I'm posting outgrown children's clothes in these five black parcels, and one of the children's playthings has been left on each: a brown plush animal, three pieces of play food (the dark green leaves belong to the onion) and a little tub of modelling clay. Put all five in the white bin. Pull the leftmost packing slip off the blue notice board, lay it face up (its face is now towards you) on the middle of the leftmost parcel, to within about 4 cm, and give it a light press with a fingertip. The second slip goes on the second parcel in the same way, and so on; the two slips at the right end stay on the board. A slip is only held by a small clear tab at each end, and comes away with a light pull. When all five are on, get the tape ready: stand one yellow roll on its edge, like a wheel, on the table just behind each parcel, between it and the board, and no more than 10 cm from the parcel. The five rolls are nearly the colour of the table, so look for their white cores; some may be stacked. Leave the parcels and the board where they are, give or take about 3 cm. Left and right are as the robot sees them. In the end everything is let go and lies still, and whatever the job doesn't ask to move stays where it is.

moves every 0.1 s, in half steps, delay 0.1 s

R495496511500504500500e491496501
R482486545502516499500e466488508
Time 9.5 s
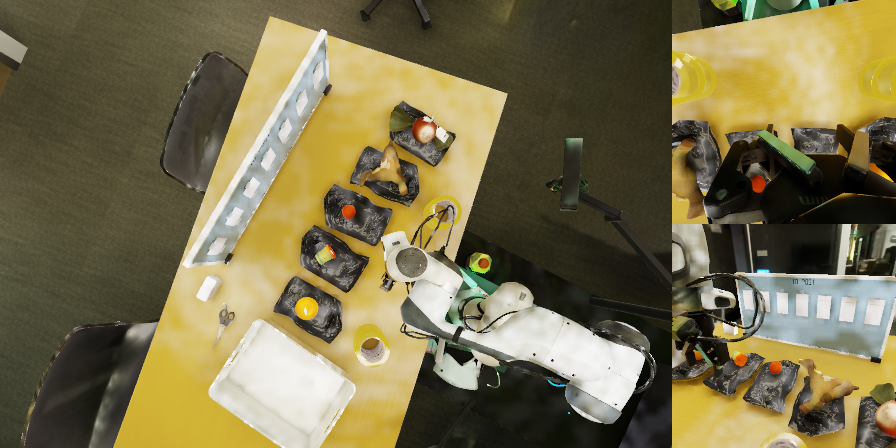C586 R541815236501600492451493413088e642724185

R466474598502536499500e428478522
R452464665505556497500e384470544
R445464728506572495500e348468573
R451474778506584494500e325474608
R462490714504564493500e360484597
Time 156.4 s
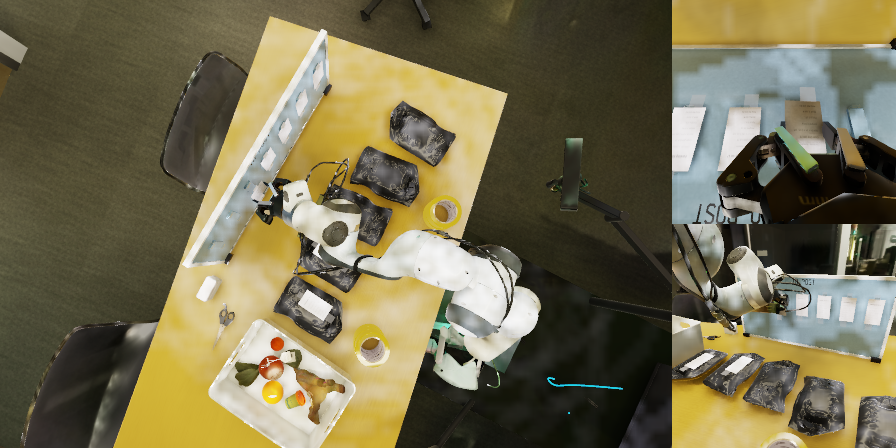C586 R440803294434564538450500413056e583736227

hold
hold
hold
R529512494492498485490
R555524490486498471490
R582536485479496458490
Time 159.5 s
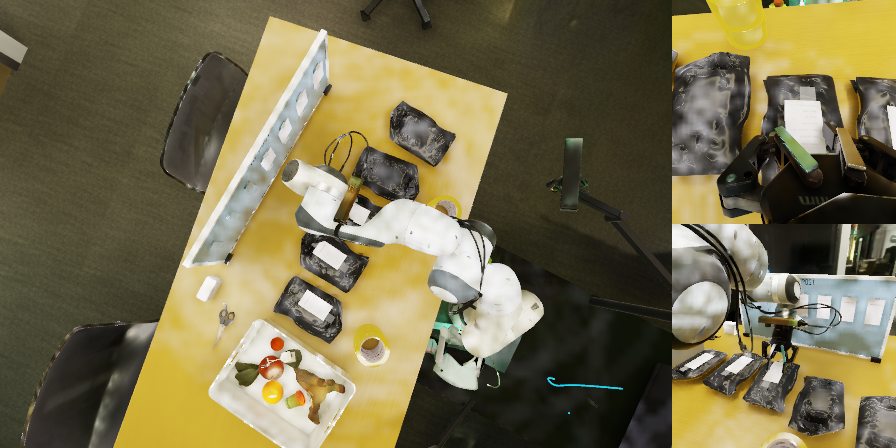C586 R514842282553581475457501410056e575752243

R502512488497494497490
R502506488497494497490
R499500489497494497490
R499498489499494498520
R499498489498494499520
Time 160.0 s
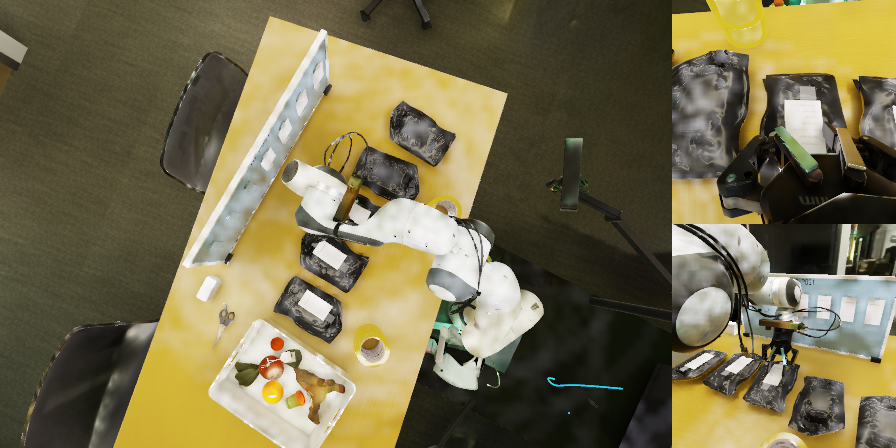C586 R514844281554580475457500410056e575753244

R499496489498496499520
R500496492498496499514
R500496492498498499505
R502494494
R501494496
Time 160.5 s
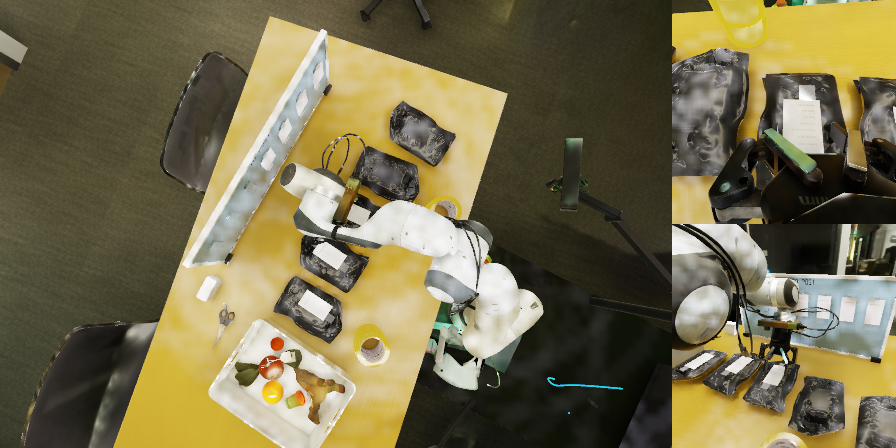C586 R514844281555580476459501409076e574753243

R503492497
R504494495
R502494494
R502496492
R504498495
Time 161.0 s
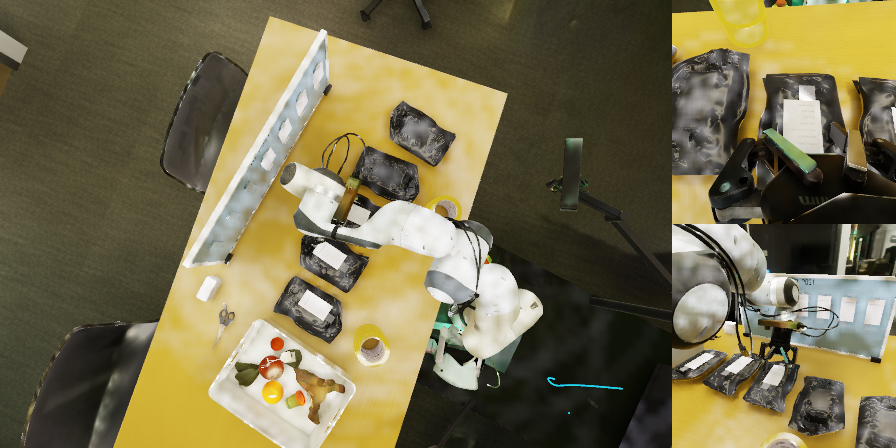C586 R514843281555580476459500409076e574752243

R504486495
R505472497
R502474499498500499460
R500480500500500500460
R500490500500500500460
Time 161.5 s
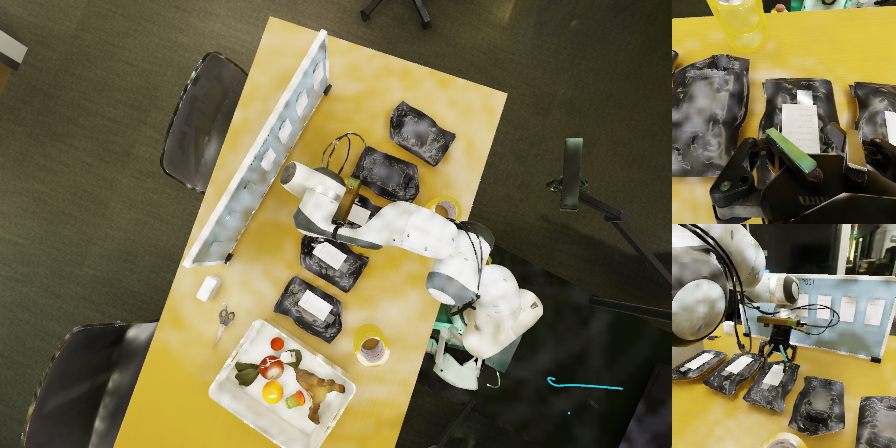C586 R514840280555580475459500409064e574751242

R500498500500500500460
R500502500498500499460
R500502500498500499460
R498502499500500500464
R498502501500500500473
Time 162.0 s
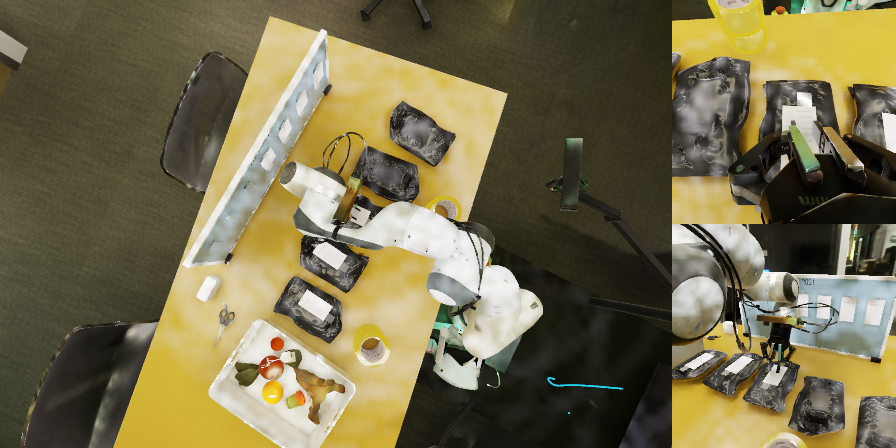C586 R514839280555580475459500409019e574751242

R498502501500500500482
R498502501500500500491
R498502501
R498502501
R498502501
R498502501
R498502501
R498502501
R498502501
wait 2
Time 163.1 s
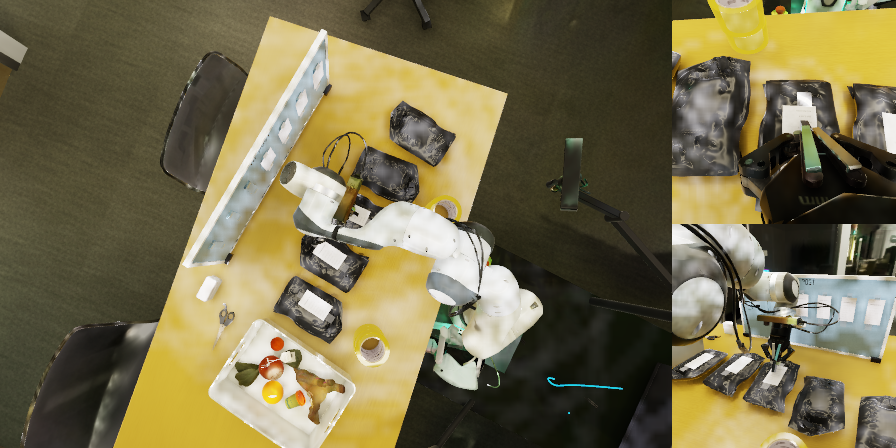C586 R514840280555580475459500409000e574751242

hold
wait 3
R502506501
R500512500
R500514500
R500518500
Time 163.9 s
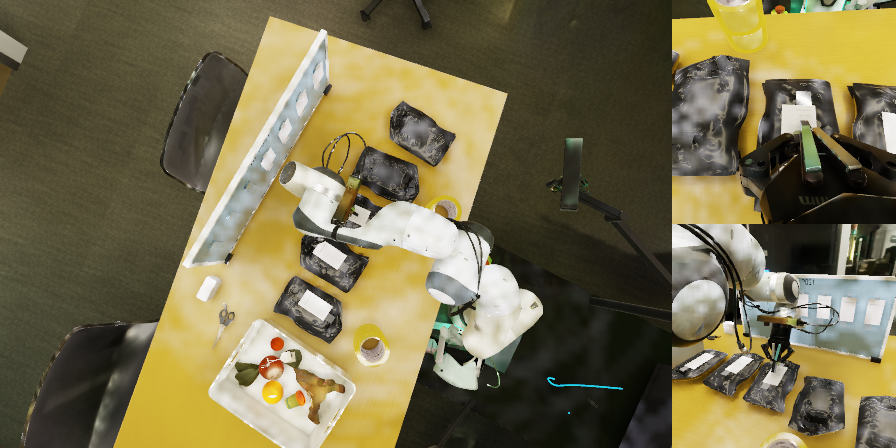C586 R514840280555579474459499409000e574752242

R499520502
R499520502
R499520504
R497520503
R496520505
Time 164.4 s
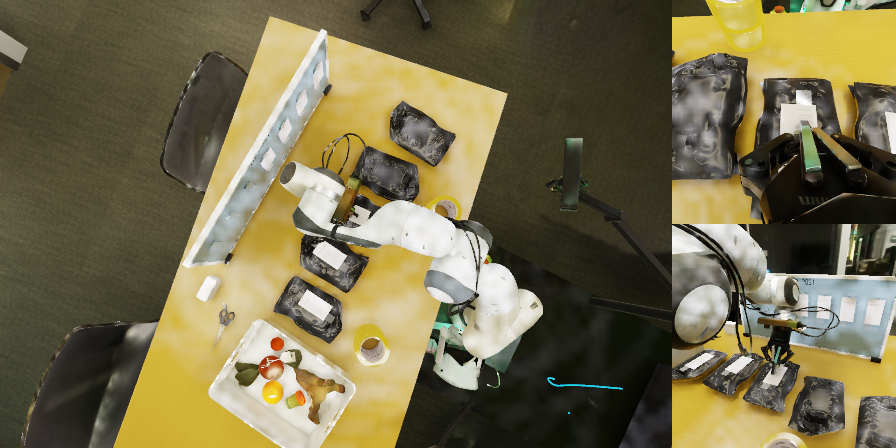C586 R514842279556579473459498409000e574753243

R496522505
R496524507
R496526507505500504500
R496528507505500504500
R496532507505500504500
R496536507505500504500
R500500500500500500500
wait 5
R500490500
R500478500
R500448500500500500540
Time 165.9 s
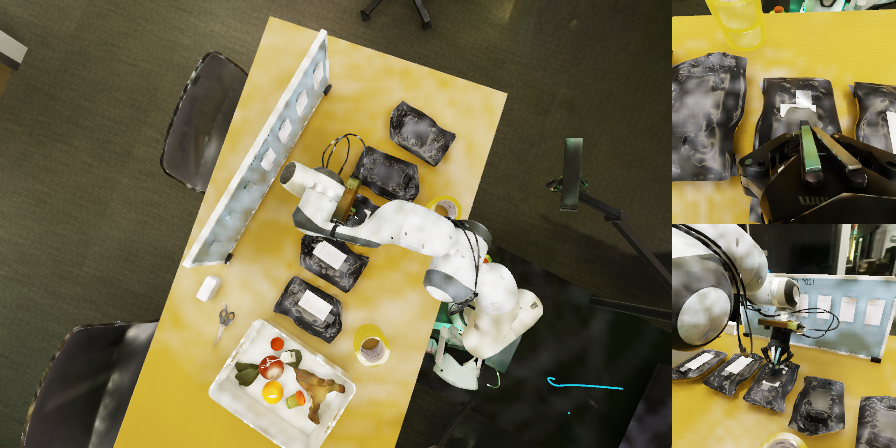C586 R515843279556578473459498409000e573753243

R500420500500500500540
R501398498500500500540
R501384498501498502540
R499412496501498502540
R500444494501498502540
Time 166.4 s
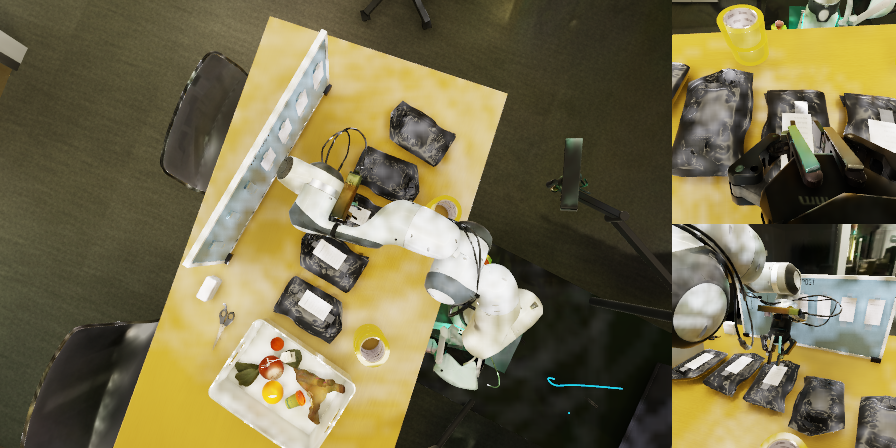C586 R514828280556578473458499409038e574752242

R500476492499500502540
R502492492498500499540
R502496492498500499533
R502496492498500501525
R502498494498500501516
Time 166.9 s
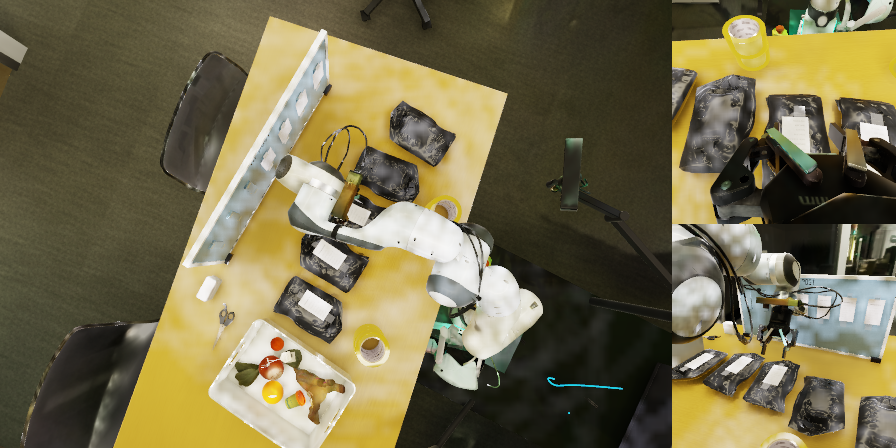C586 R514825280556578473458499409080e574751241

R503498497500500500507
R504496499
R504496499
R502496499
R502496499
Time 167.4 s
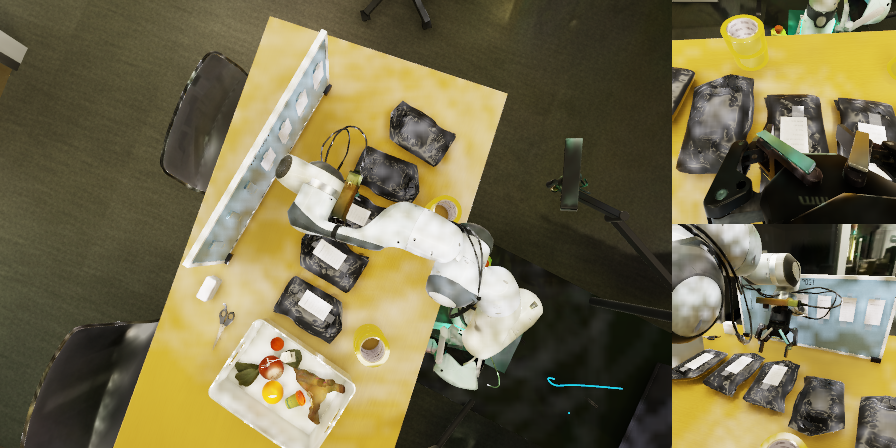C586 R514825279556578473458498409088e574751241

R502498499
hold
hold
hold
hold
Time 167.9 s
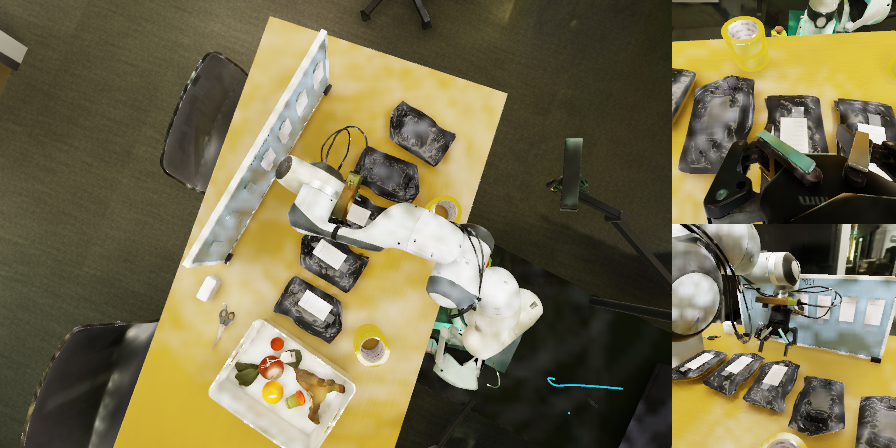C586 R514825279556578473458499409088e574750240

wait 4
R495502503e502500501
R488508507502500507500e502498501
R476514511505500512500e502496499
R461524517507500519500e505494497
R447532524511500524500e505492497
R435536528514500529500e506490495
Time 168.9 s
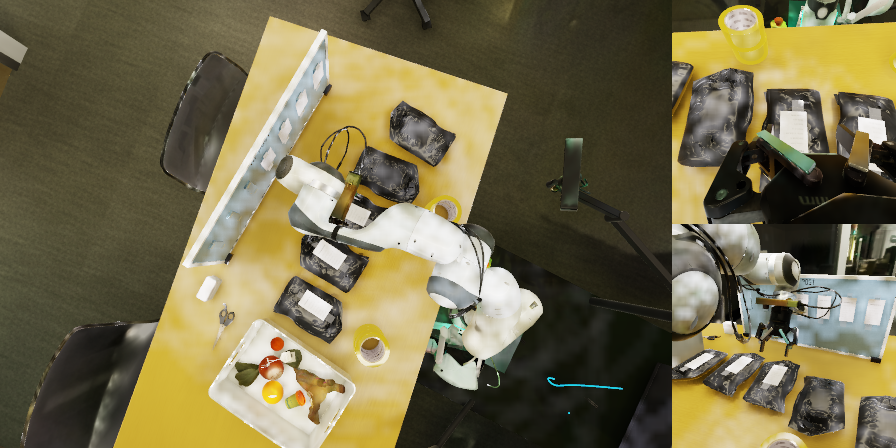C586 R510827281551583475458498409088e574749240

R423538533517500534500e506488494
R413536538519500539500e509486492
R404532542521500542500e509486490
R397526544521500546500e509484490
R392518546523500549500e510484488
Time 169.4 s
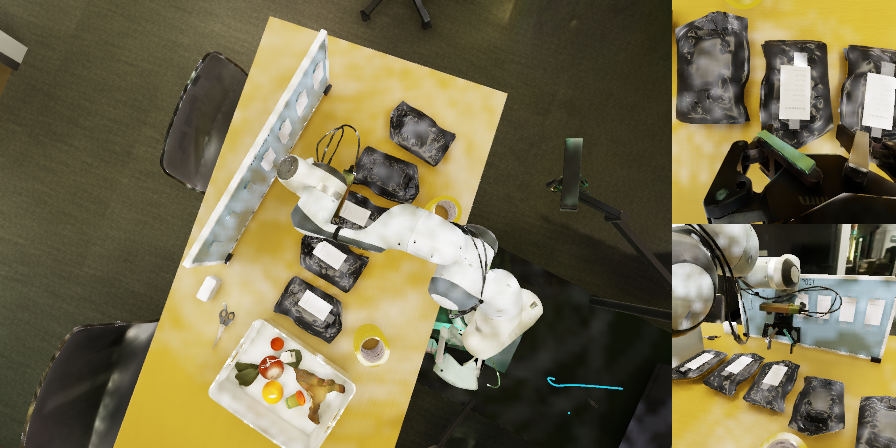C586 R493834289528595486459498409088e575748239

R389508550524502551500e512482487
R388496552526502552500e512482487
R390484552527502554500e512480487
R393474551527504554500e512480487
R399464549527504554500e513480485
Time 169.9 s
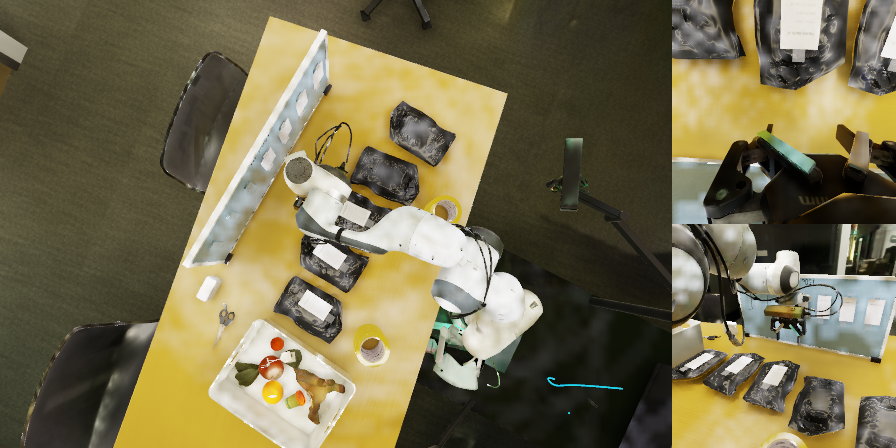C586 R471833300492600503457499410088e577745238

R406454547526504552500e510482486
R416444543526504552500e510482486
R425436540525504549500e510484486
R435432535525504547500e510484486
R447430530524504545500e510484486
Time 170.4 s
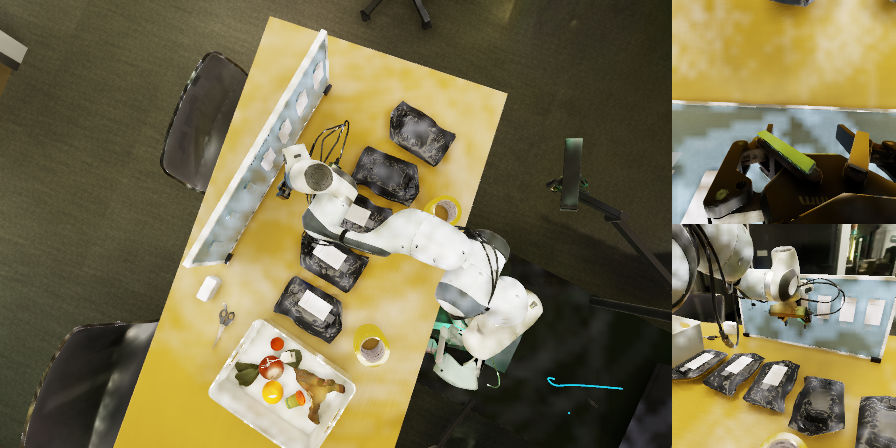C586 R454821312459589521454500411088e579743236

R455430524521504542500e510486488
R465434519517504539500e508488488
R473438515517504534500e507490490
R478446510516504530500e505490491
R482456503512502522500e504492493
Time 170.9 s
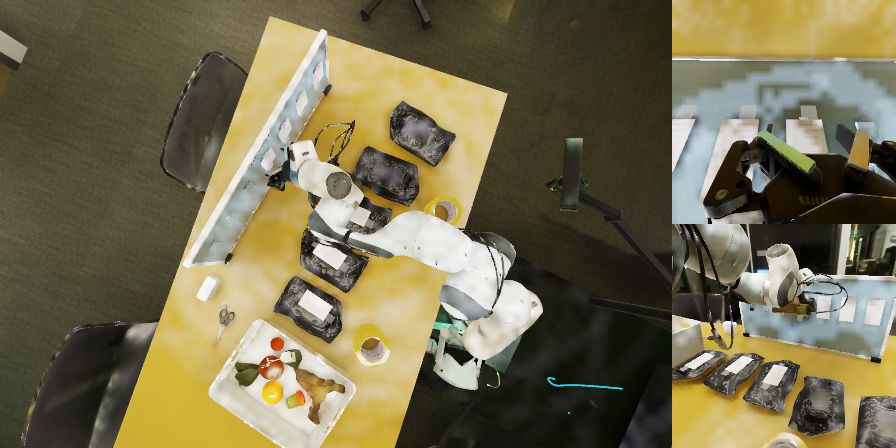C586 R448807319439571535451501413088e581741235

R486468498507502517500e502494494
R488482492505502512500e500496494
R489492488502500507500e499498496
R490502484
R490506484
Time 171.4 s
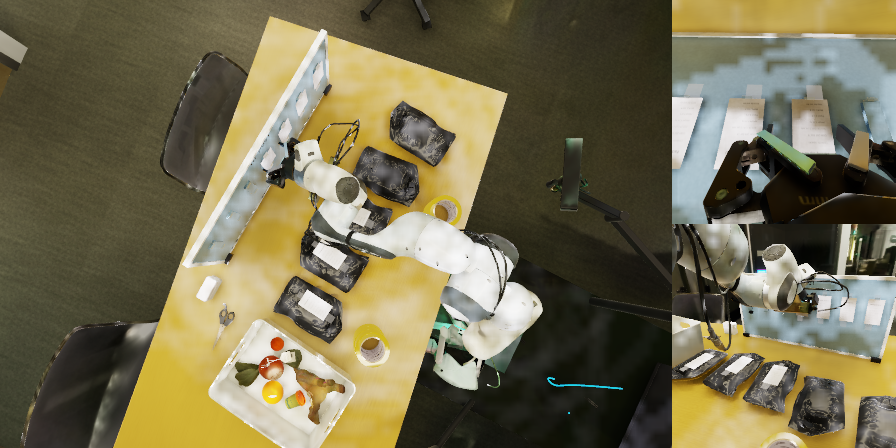C586 R448802321434565539450502413088e582740234

R490506484
R490506484
R490504486
R492504491
R495502496
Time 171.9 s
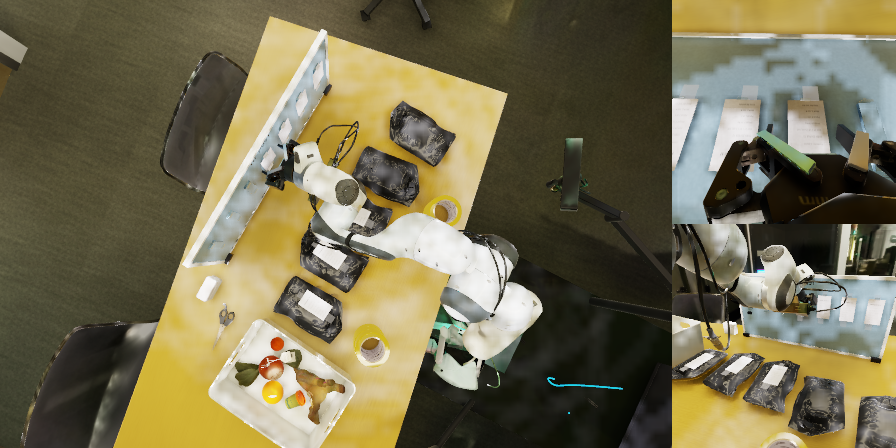C586 R447803319434565538451501413088e582740233

hold
hold
hold
R498500501499500502460
R499500502499500502460
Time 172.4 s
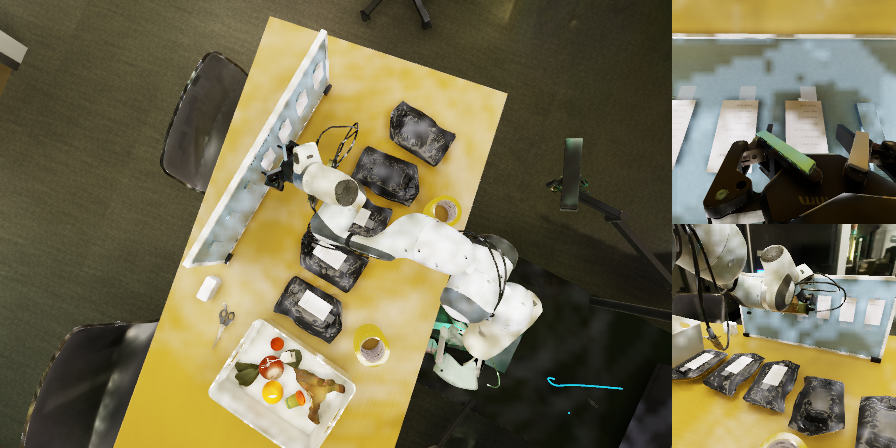C586 R447803319434565538450501413085e581740233

R499502502500500500460
R500502500498500499460
R500502500498500499460
R499502502498500499460
R499502502500500500460
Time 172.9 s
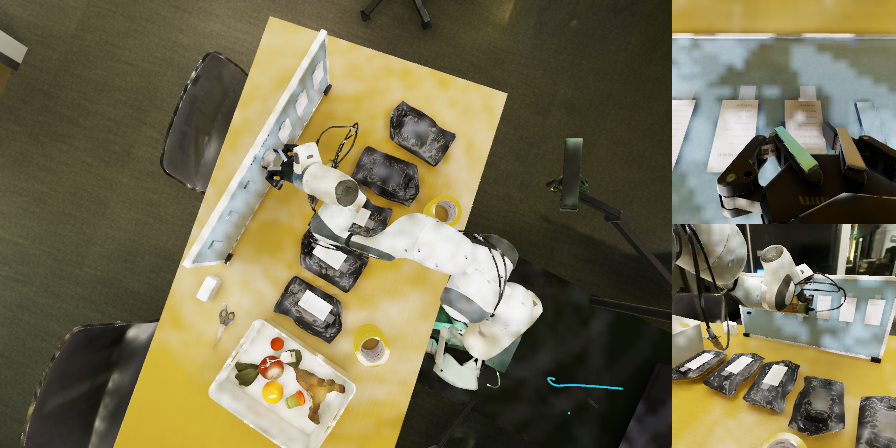C586 R447802319434564538450500413056e582740233

R499502502500500500460
R498502499500500500460
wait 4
R506502495
R513502491
R520502489
R525502487
R528502483
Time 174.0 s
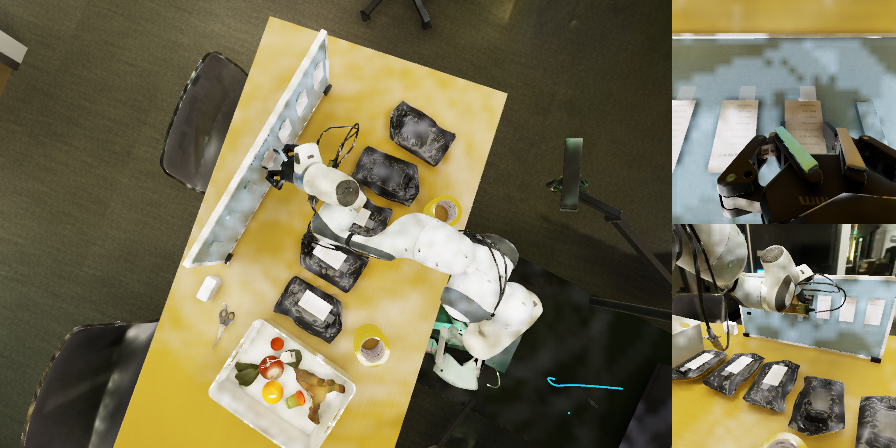C586 R447802319433564538450500413056e582739233

R533502481
R533502481
R533500481
R528498483
R523494486
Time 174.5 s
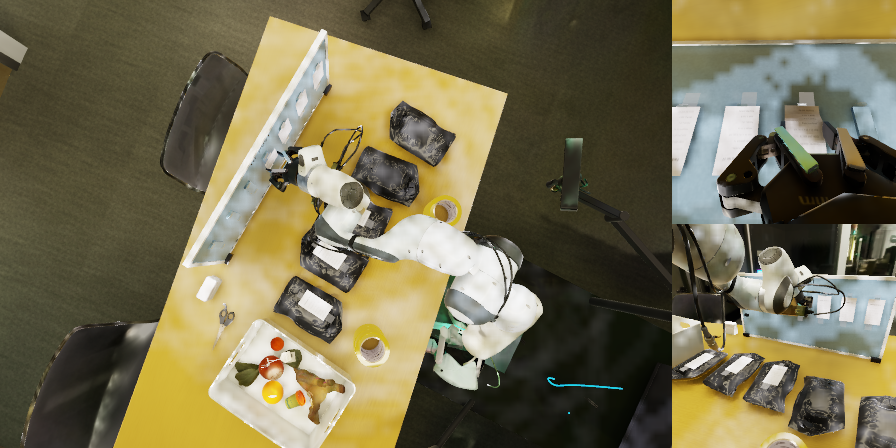C586 R450804317433564538450499414056e584738233

R518492489
R515492492
R514490494
R512490493
R512492495
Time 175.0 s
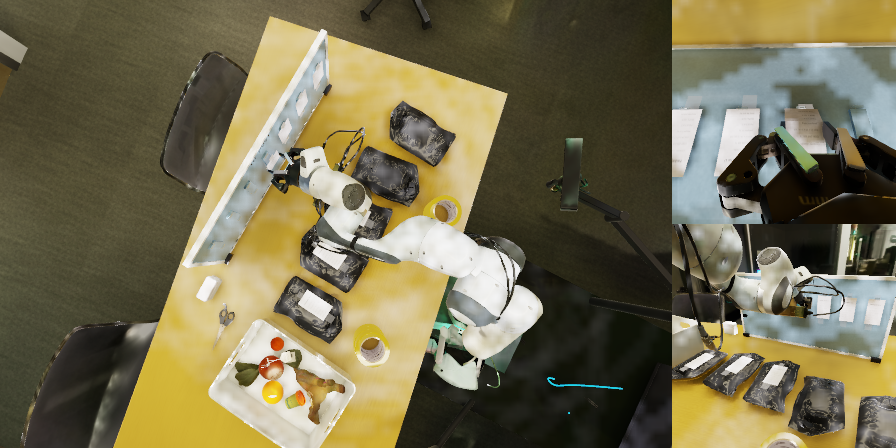C586 R451804316434565538450499414056e585737232

R509492497
R506494500
hold
hold
hold
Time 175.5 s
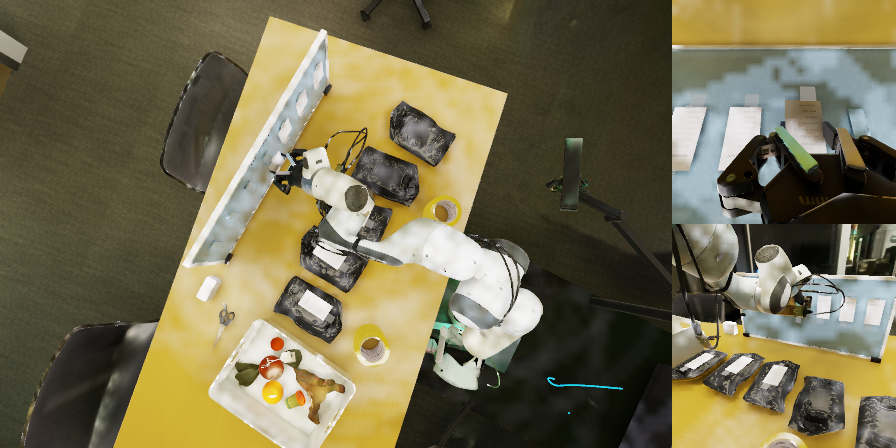C586 R453802315434564538450500413056e586736231

R496502501
R496502501
R496502501
R496502501
R498502501
R498502501
R498502501
R498502501
R498502501
R498502501
R498502501
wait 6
R527508500493498488490
R556520500487498475490
R563522500485498473490
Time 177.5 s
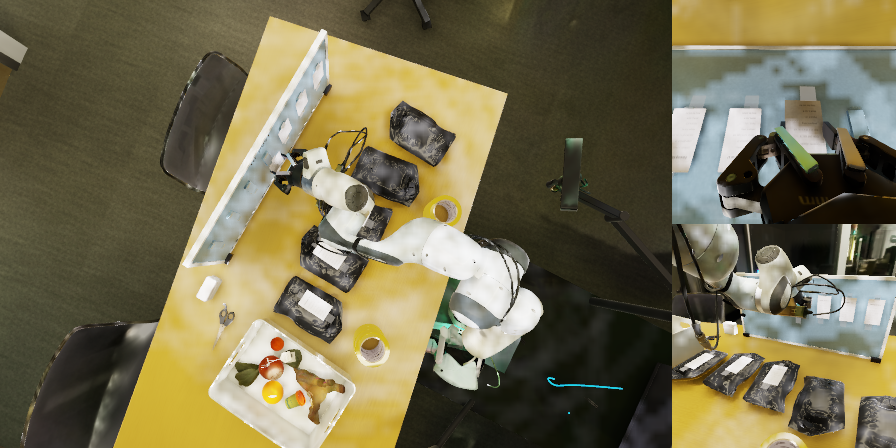C586 R454805315435567536451500413056e587735231

R580518499483498466490
R592518493483498461490
R581512489483498466490
R588514487482498463490
R596518487481496461490
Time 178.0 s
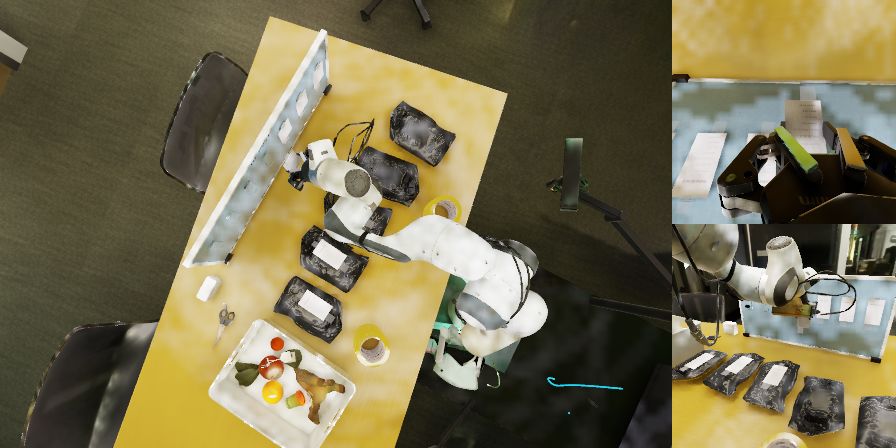C586 R467810316449581529452501412056e590733230

R585516488483498466490
R590514492484498464490
R597518492481498461490
R585512495484498464490
R594512499484498462490
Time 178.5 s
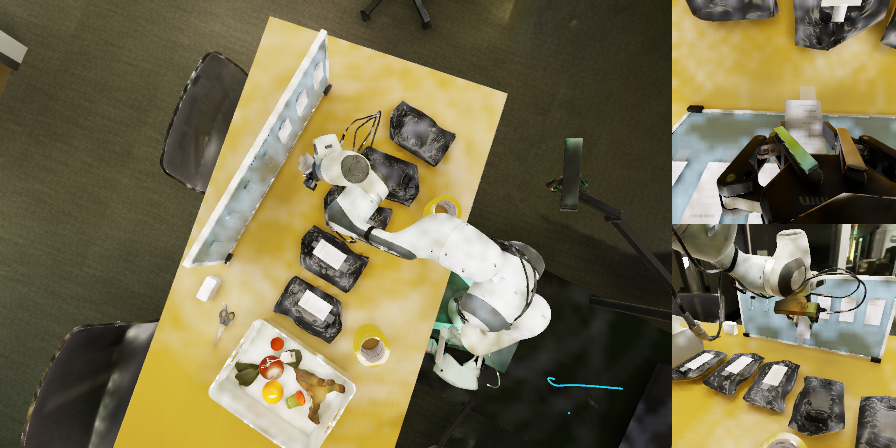C586 R480815314467593517454500411056e592732230

R600516501485498460490
R591514505488500463490
R596516508487500460490
R600520509486498458490
R586516514488498463490
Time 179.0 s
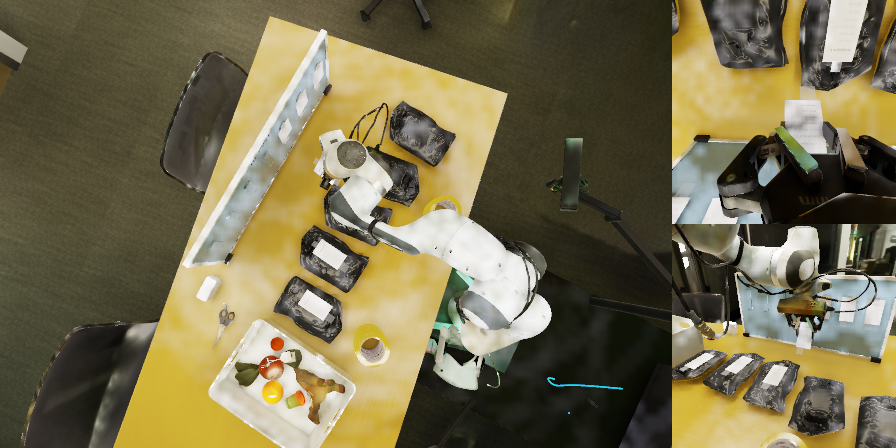C586 R495819312486599506456499410056e592733231

R589520517489498461490
R595522517486498456490
R585518516489500461490
R589518517487500460490
R595520517486500458490
